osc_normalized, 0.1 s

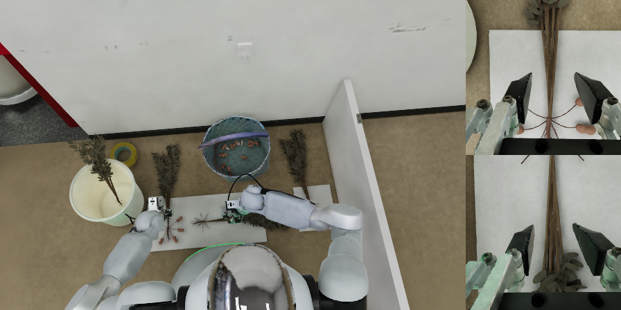R 346 35 63, -1 35 -94, 100 0 -1, 40. L 399 315 77, 37 -1 -93, -2 -100 0, 45. Camera 22 17 1636, 37 -2 -93, -9 -100 -2

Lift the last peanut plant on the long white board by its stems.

[0.084, -0.026, 0.167, 0.082, -0.073, -0.117, 0.23, 0.056, 0.013, -0.074, 0.008, -0.012, 0.009, 0.16]
